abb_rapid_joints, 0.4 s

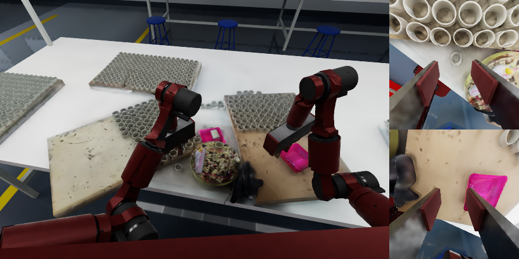R joints 146 -81 -101 -99 13 149 -16, 459 -329 131, 6 -12 -99, 45 -88 14, 35. L joints -116 -132 122 -82 20 127 -71, 485 51 97, 1 0 -100, 57 -82 1, 45. Torso joints 567. Base. Head -3 48. Camera 94 -3 673, 67 -3 -75, -5 -100 0
T_ROB_R: MoveAbsJ [145.6,-81.3,-100.8,-98.5,13.2,149.0,-16.0], vmax, fine, tool0;
T_ROB_R: g_MoveTo 35.5;
T_ROB_L: MoveAbsJ [-116.3,-132.4,122.4,-82.4,20.3,126.8,-71.5], vmax, fine, tool0;
T_ROB_L: g_MoveTo 45.2;
Set_torso [566.6];
Set_base [0.0,0.0,0.0];
Set_head [-3.0,48.0];

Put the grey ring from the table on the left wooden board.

T_ROB_R: g_MoveTo 35.3;
T_ROB_L: MoveAbsJ [-114.7,-132.4,123.7,-81.1,19.8,124.7,-74.4], vmax, fine, tool0;
T_ROB_L: g_MoveTo 44.6;
Set_head [-2.9,47.9];
